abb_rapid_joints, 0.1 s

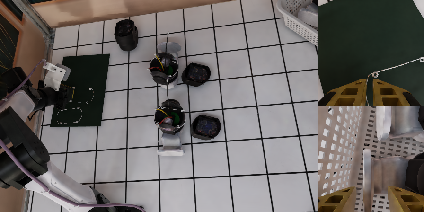R joints -10 134 122 -60 -22 -65, 528 -339 91, 34 32 -89, 83 -55 12, 33. L joints 37 108 65 -22 28 52, 381 491 44, 58 -15 -80, -35 -93 -8, 4. Camera -10 -20 877, 36 22 -91, 8 -98 -20
T_ROB_R: MoveAbsJ [-9.8,133.8,121.8,-60.3,-21.9,-65.3], vmax, fine, tool0;
T_ROB_R: g_MoveTo 32.7;
T_ROB_L: MoveAbsJ [37.1,107.8,65.1,-21.9,27.9,51.7], vmax, fine, tool0;
T_ROB_L: g_MoveTo 3.9;

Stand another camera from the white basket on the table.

T_ROB_R: MoveAbsJ [-9.6,133.9,121.3,-60.0,-21.3,-64.8], vmax, fine, tool0;
T_ROB_R: g_MoveTo 31.8;
T_ROB_L: MoveAbsJ [37.0,104.6,65.9,-22.8,28.7,51.7], vmax, fine, tool0;
T_ROB_L: g_MoveTo 0.0;
